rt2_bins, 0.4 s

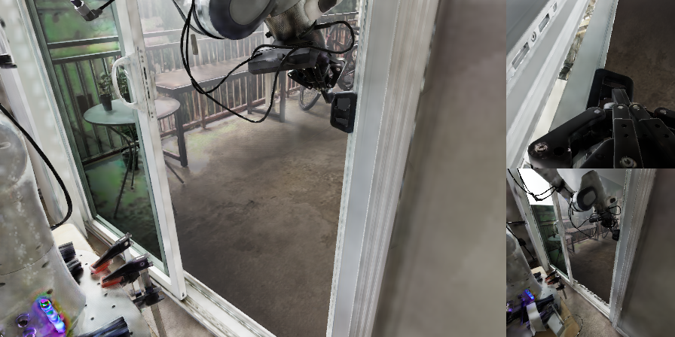R 591 -152 315, 53 -11 -84, -12 97 -21, 0. Camera 13 -566 508, 58 67 -46, 74 -67 -3

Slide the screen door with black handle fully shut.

0 137 127 117 128 128 128 254
